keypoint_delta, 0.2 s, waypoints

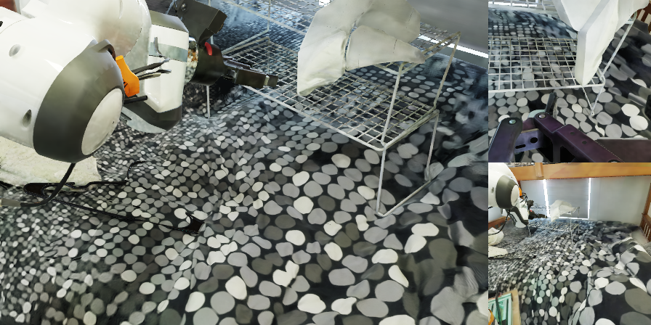R 38 539 1044, 82 38 42, 50 -15 -85, 88. Camera 898, 0 58 81, 100 0 0

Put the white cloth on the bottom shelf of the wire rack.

R504498513491505505501494513
